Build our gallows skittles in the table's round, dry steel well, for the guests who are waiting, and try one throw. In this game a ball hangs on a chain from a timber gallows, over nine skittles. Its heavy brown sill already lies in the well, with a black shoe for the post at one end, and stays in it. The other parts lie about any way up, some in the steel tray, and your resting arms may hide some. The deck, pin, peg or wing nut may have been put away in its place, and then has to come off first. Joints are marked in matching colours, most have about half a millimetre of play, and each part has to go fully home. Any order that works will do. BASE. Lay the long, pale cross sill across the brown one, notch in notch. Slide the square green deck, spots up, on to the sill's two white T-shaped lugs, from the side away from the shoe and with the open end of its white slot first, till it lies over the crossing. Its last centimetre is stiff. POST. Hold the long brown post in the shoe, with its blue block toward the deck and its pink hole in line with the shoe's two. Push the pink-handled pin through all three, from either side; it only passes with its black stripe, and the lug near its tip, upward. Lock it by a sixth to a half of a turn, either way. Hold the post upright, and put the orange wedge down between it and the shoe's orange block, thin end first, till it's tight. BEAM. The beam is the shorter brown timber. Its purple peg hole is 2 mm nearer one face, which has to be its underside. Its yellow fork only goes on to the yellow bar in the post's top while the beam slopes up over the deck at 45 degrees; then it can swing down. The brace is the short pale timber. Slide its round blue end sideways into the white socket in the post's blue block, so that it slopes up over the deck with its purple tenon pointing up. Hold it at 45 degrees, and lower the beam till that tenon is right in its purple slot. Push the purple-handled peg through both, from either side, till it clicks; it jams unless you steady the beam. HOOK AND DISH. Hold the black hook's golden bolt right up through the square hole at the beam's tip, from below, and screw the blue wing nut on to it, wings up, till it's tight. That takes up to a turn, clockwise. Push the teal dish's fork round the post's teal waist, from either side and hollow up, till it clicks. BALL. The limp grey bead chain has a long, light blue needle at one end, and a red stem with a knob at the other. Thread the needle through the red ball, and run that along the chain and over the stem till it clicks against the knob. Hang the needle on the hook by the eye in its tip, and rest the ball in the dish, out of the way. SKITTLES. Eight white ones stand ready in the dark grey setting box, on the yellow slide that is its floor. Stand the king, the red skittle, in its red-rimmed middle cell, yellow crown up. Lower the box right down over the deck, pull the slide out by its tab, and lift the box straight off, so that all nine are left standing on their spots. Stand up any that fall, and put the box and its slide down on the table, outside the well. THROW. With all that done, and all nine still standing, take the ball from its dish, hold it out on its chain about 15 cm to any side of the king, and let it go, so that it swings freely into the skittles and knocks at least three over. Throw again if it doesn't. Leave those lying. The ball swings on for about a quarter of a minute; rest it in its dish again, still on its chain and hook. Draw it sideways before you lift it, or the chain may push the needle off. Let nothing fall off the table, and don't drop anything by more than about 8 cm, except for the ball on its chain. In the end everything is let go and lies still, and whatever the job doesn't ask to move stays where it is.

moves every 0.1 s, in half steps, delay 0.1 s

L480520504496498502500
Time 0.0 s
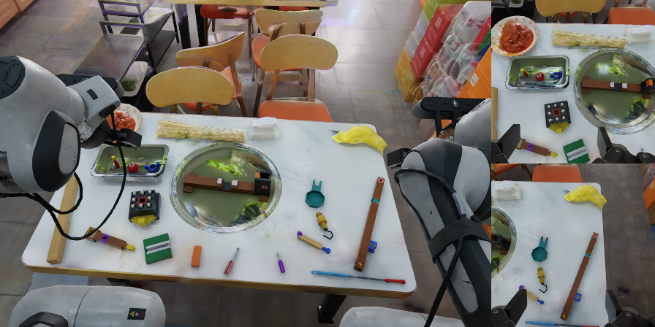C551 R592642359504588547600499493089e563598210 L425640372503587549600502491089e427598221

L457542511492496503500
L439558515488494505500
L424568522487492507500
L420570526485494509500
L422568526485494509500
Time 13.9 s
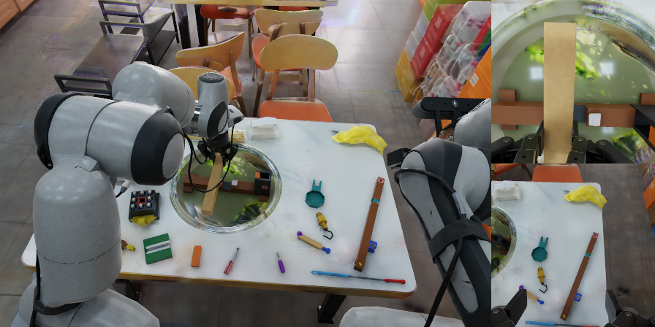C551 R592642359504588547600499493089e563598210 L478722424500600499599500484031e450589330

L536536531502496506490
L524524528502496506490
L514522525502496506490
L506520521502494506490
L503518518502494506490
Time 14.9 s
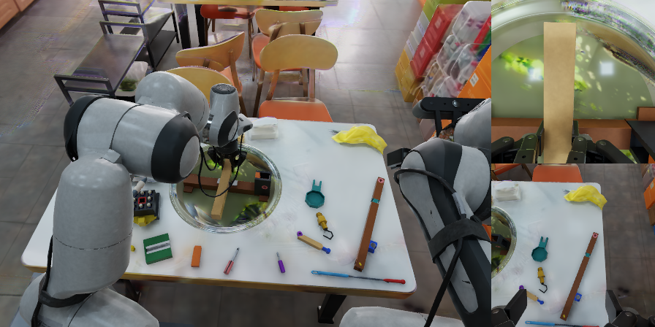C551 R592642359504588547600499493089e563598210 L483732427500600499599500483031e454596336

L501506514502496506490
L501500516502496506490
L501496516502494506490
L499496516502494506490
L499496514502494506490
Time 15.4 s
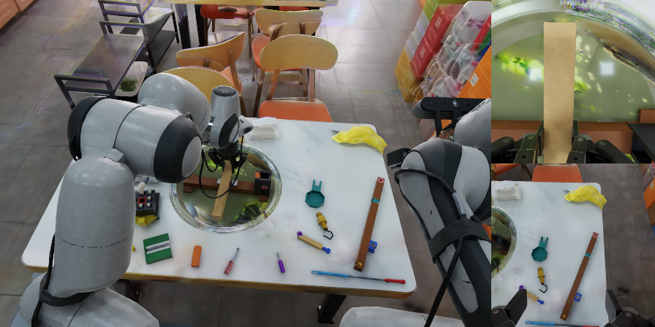C551 R592642359504588547600499493089e563598210 L484734427500600499599500484031e454597337

L497496510502496506490
L496498506
L494498502
L492500499
L494500500
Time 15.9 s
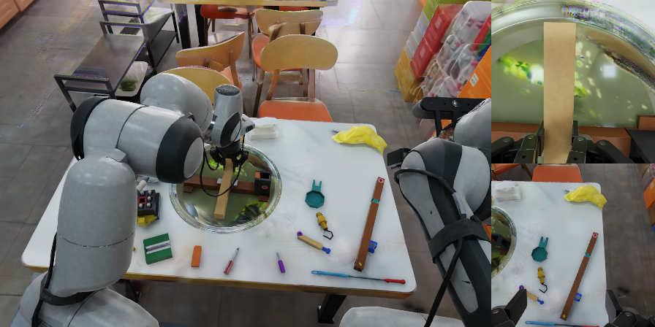C551 R592642359504588547600499493089e563598210 L484733429497600500599503485031e455597337

L496500500
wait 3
L502506500
L502510500500500498490
L502516500
L504512502
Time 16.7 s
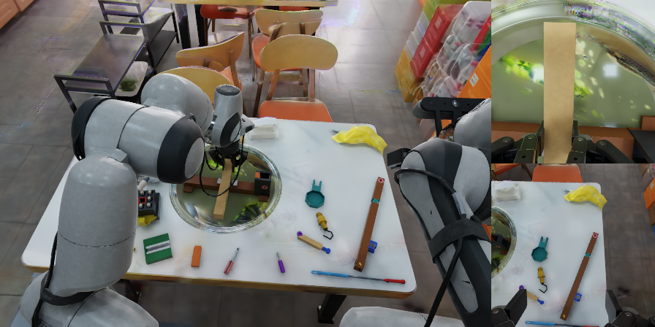C551 R592642359504588547600499493089e563598210 L483734428497600499599503485031e455598337

L504510504
L506504506
L506502506
L504500504
L504502504
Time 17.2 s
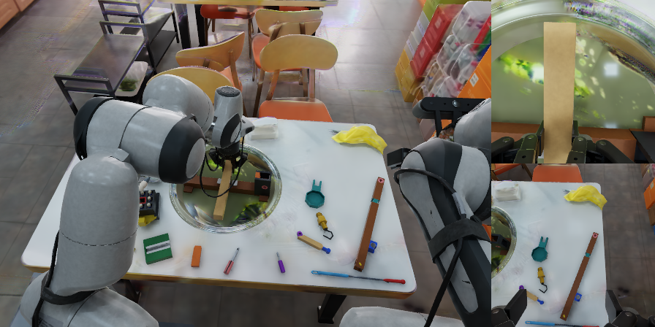C551 R592642359504588547600499493089e563598210 L483735429497600499599503485031e455598338

L504502502
L504502502
hold
hold
hold
hold
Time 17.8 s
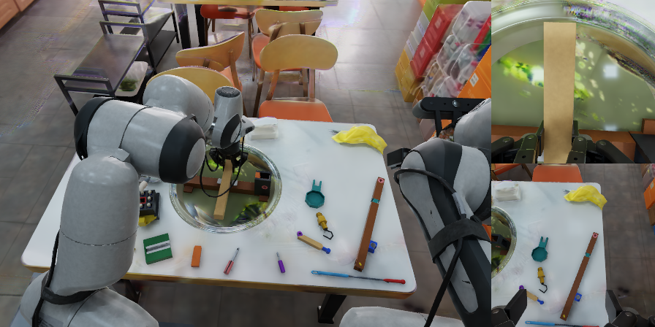C551 R592642359504588547600499493089e563598210 L484735429497600500599503485031e455599338

hold
hold
hold
hold
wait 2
L498504498
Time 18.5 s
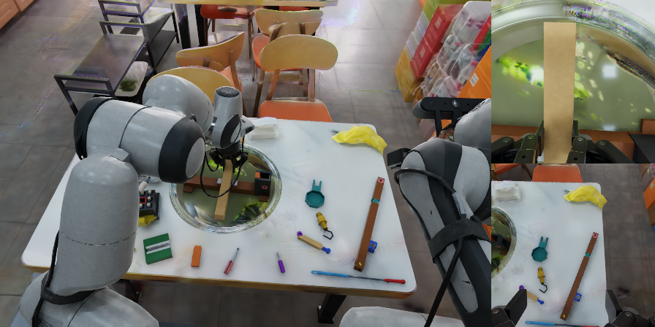C551 R592642359504588547600499493089e563598210 L484735429498600500599502486031e455599338

L496510498
L496510498
L498510498
L498506498
hold
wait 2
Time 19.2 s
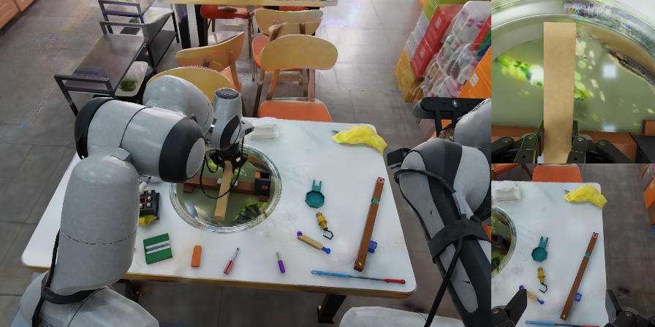C551 R592642359504588547600499493089e563598210 L484737429498600500599502486031e455599339

L498506498
L498510498
L498510498
L500508500
L500504500
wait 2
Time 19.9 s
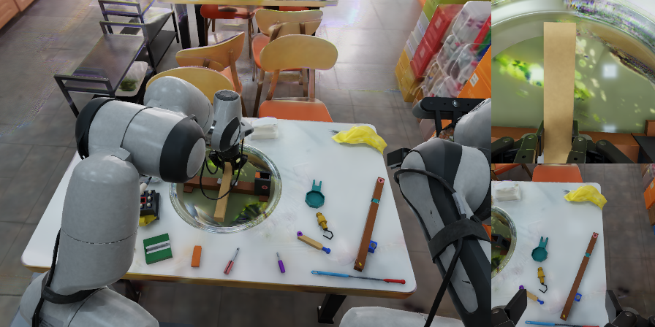C551 R592642359504588547600499493089e563598210 L483738428498600500599502486031e455600339

hold
L500502502
L500502502500502500490
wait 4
L502502502
L502504504
L502502504
L502502504
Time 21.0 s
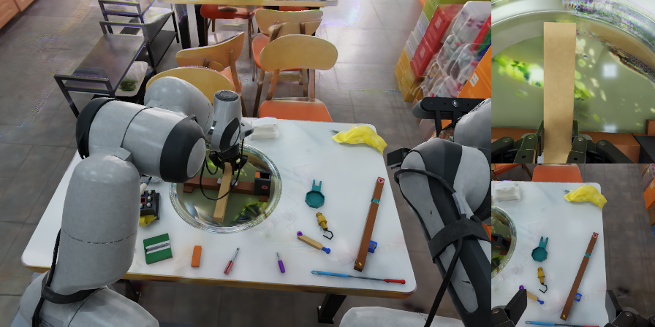C551 R592642359504588547600499493089e563598210 L483738428498600500599502485031e455600339

L502500504
L502500504
L502500504
L502500504
hold
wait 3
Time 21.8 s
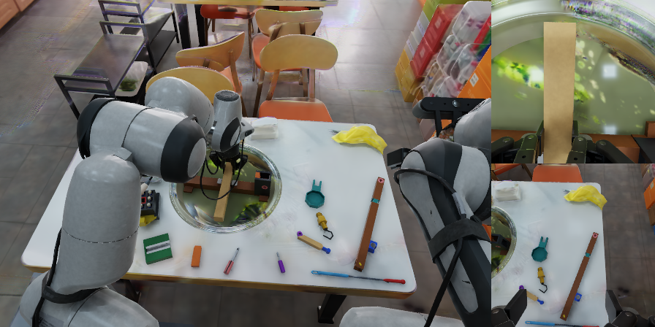C551 R592642359504588547600499493089e563598210 L484739429498600500599502485031e456600340

L498502498
L498504498
L498504498
L500506498
L500506500
L500508500
L500506500
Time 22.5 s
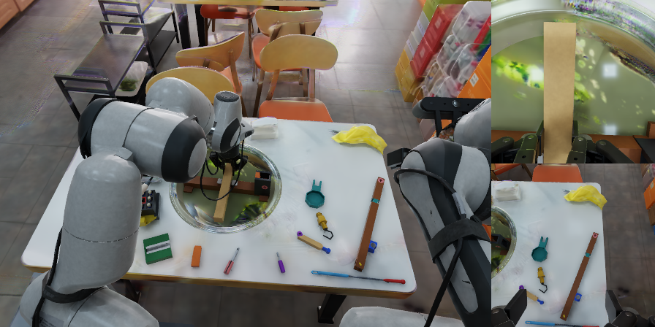C551 R592642359504588547600499493089e563598210 L483740429498600499599502485031e456601340

hold
hold
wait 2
L502506502
L500512500
L500512500
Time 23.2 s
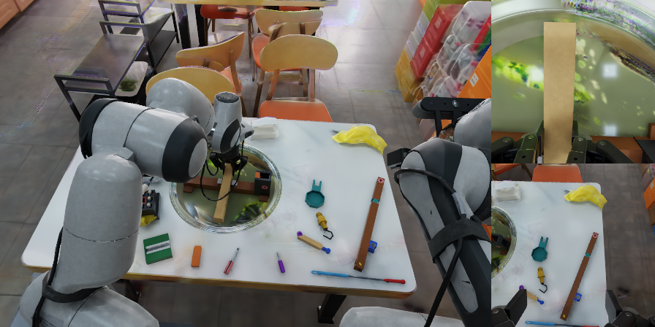C551 R592642359504588547600499493089e563598210 L484741429498600500599502485031e456601340

L500508500
L500504500
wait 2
L500502500
L500506500
L500508500
L500510500
L500512500
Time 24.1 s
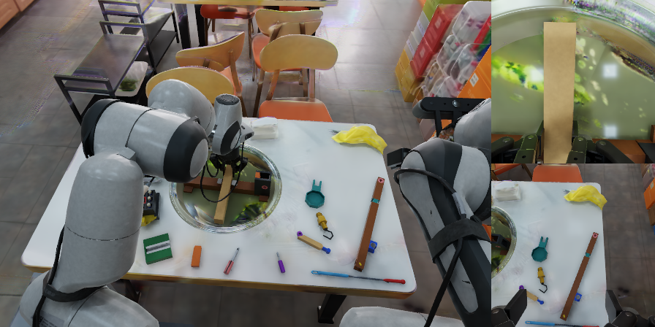C551 R592642359504588547600499493089e563598210 L484743429498600500599502485031e456602341

L500512500
L500514500
L500516500
L502518500
L502520500
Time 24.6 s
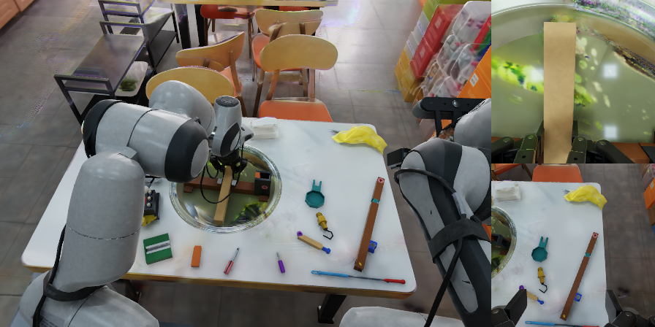C551 R592642359504588547600499493089e563598210 L483745429498600500599502485031e456603342

L502520498
L500522498
L500516498
L500518496
L500524496498500500490
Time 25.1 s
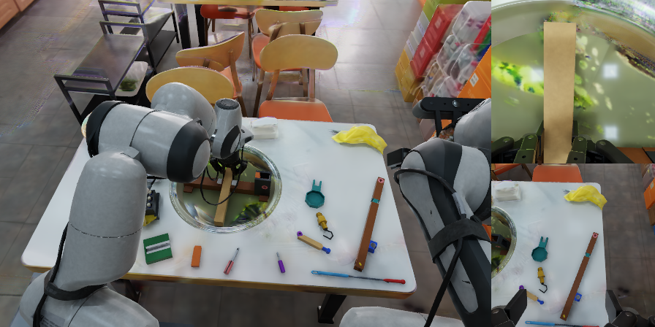C551 R592642359504588547600499493089e563598210 L483746429498600500599502485031e457604343

L500524496
L498530494
L500500500
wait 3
L500500500500500500516
L502500498500500500516
L502484498500500500516
L500468498500500500510
L500452496
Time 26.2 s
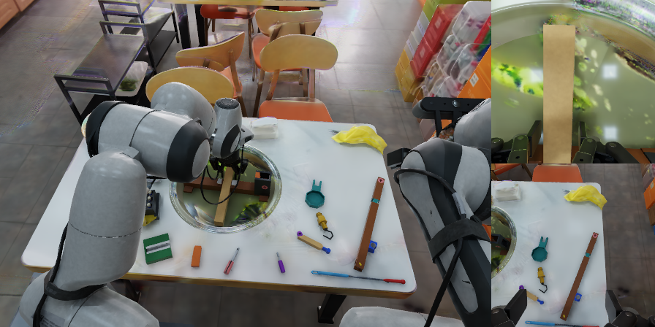C551 R592642359504588547600499493089e563598210 L484745430498600500599502485047e456604342

L499440490
L495432488
L495430484
L475442458496496502500
L457456432494492502500
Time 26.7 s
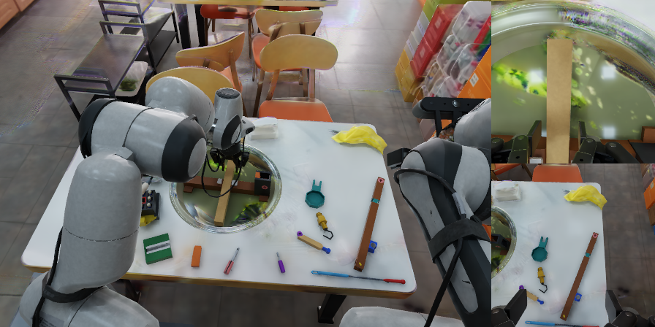C551 R592642359504588547600499493089e563598210 L485736431499600500599501485047e455600339

L439470409492488501500
L444478415494488502500
L441478409494488500500
L439474407494486500500
L436472401494484500500
